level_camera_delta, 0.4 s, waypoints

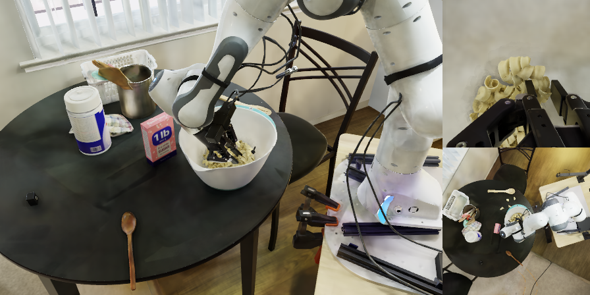R 41 761 860, 62 78 3, -40 35 -84, 23. Camera 839, 0 64 77, 100 0 0

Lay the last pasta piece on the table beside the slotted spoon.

R476376592503513518500
